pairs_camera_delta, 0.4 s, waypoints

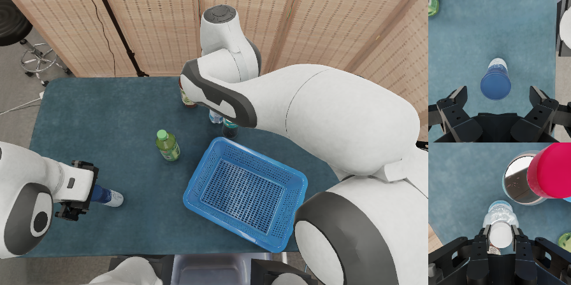R 11 -154 786, 0 35 94, -40 86 -32, 28. L -347 141 640, -1 35 94, -9 93 -35, 85. Camera 850, 1 -36 -93

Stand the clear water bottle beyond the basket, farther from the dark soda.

R: position x=+31 y=-46 z=-33 rotation rx=-0.4 ry=-0.1 rz=-0.1 grip=-28 | L: position x=-2 y=+10 z=+35 rotation rx=-0.7 ry=-0.2 rz=+0.0
